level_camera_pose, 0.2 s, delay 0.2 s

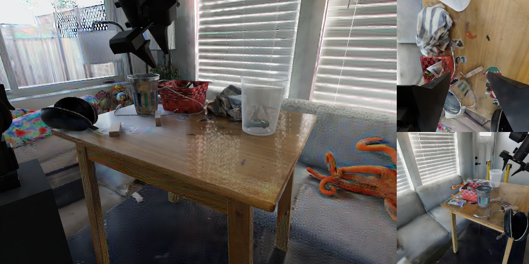R -94 39 582, 30 89 35, -40 45 -80, 58. Camera 229, 0 37 93, 100 1 0
R477510396530589535460545420058

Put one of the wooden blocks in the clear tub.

R474521397510591541418531452044
